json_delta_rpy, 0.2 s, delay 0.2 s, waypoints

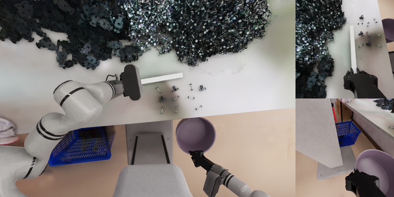R -59 -221 -56, 10 50 -86, 98 -19 0, 2. L 325 80 37, 4 -23 -97, -99 -15 0, 19. Camera 363 7 628, -17 0 -99, -2 -100 1

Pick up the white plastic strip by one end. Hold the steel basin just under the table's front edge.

{"right": {"position": {"x": 4.6, "y": 9.4, "z": -7.7}, "rotation": {"roll": 0.0, "pitch": -0.1, "yaw": -0.1}, "grip": 0.00}, "left": {"position": {"x": -1.3, "y": -1.1, "z": -2.1}, "rotation": {"roll": 0.0, "pitch": 0.1, "yaw": -1.0}, "grip": 0.00}}
